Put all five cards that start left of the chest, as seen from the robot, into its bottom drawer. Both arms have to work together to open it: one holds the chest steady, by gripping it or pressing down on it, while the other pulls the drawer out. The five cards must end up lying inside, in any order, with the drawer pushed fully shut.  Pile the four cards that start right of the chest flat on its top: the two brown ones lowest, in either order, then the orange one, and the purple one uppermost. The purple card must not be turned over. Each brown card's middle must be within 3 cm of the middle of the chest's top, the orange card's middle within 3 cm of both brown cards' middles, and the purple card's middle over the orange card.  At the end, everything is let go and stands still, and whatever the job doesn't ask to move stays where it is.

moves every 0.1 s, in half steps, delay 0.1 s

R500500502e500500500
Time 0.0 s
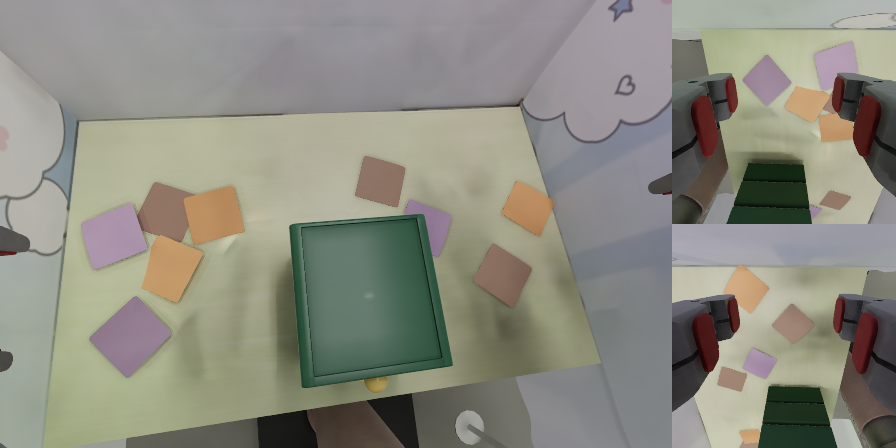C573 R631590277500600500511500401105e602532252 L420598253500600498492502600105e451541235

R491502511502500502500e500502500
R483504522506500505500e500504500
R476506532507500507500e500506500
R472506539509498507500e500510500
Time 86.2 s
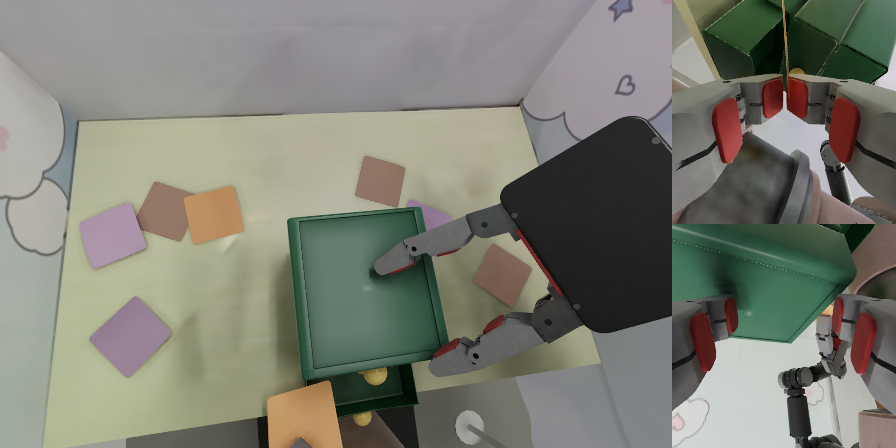C573 R535594250442575468543494410106e617561251 L507624206563526573483413546009e446591190

L527488511484522514500e503464581
L525490513484522516500e501452587
L531488515482520514500
L534488516481522510500
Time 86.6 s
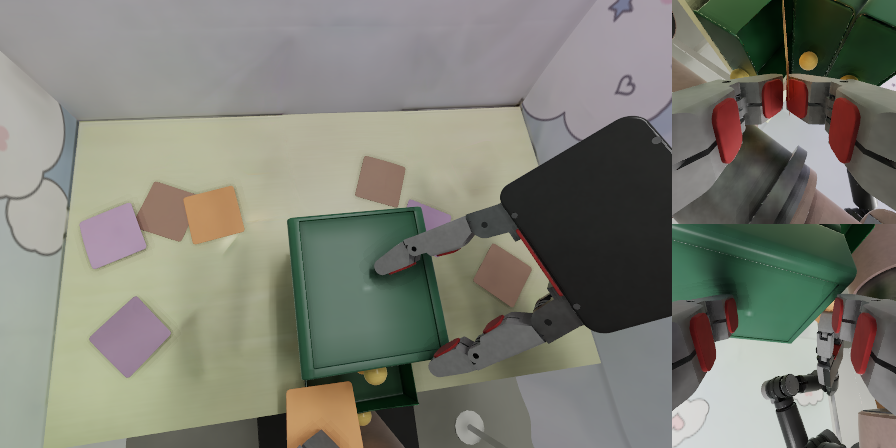C573 R535594250442575468543494410106e617561251 L514622208571542557501419559009e448581208

L536492520480518502500
L536496524480512498500
L529506531480502498500
L520518538478492502500
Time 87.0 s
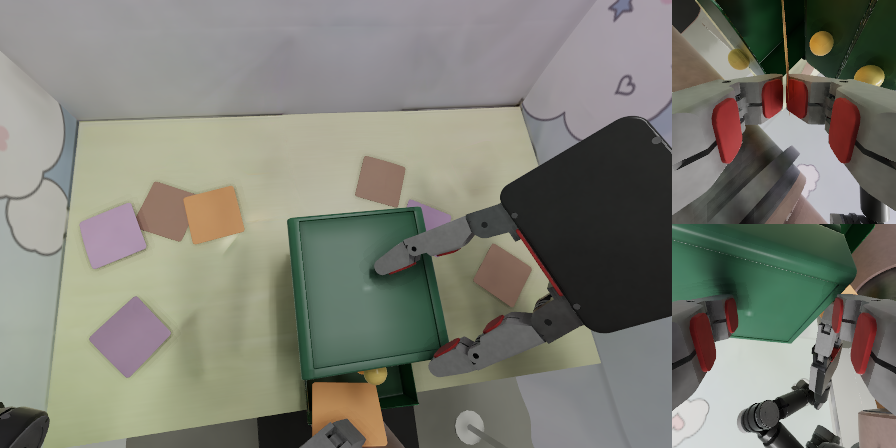C573 R535594250442575468543494410106e617561251 L522622210576551540510430571009e449561227

L510518533482490502500
L503514526490492503500e476462519
L500508516496496504500e481484510
L499502506
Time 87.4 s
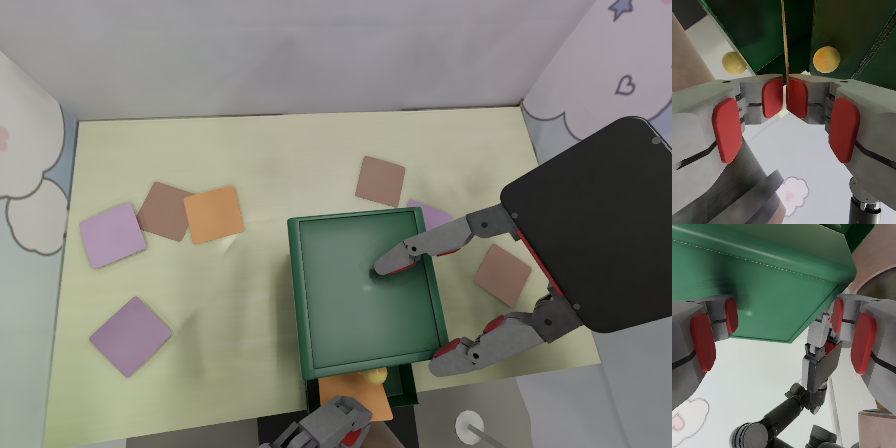C573 R535594250442575468543494410106e617561251 L524625216573557537507440580009e447548234

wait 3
L500502500
L500502502
L500504502
L500504504500500502500
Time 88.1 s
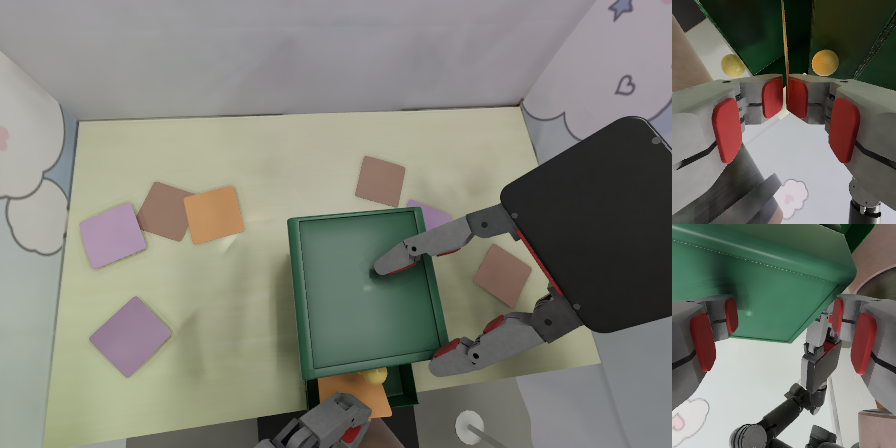C573 R535594250442575468543494410106e617561251 L524626216573558537507440580009e446547235

L500504504e479500504
L500504504e474506503
L500504504
L500504502500500502500
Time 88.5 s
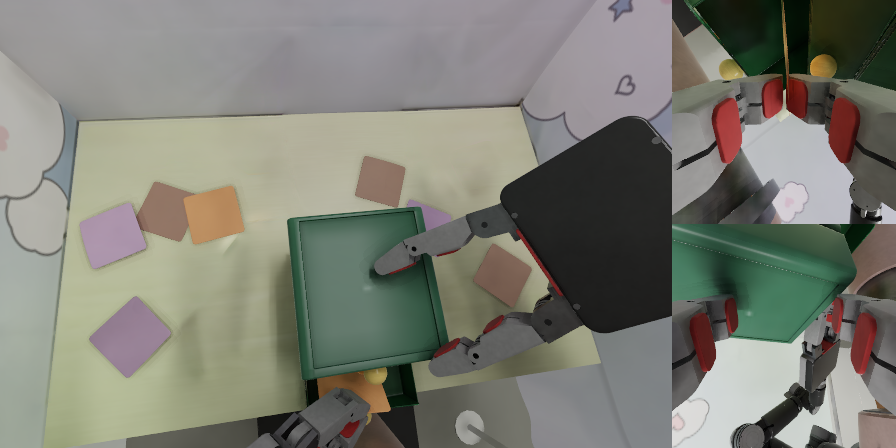C573 R535594250442575468543494410106e617561251 L524626217572558538507440580009e443547235

L500504504
L500504504e480502502
L500504504500498502500e476506501
L498504504
